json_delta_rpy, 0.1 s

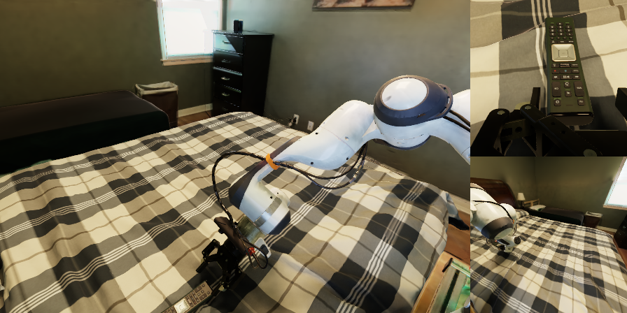R 510 348 51, 1 83 -56, 100 -2 0, 77. Camera 180 543 713, 65 -56 -52, -63 -78 5

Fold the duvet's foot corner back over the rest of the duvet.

{"arm": {"position": {"x": -0.1, "y": -2.7, "z": 19.3}, "rotation": {"roll": -3.0, "pitch": 0.0, "yaw": 0.1}, "grip": 0.50}}
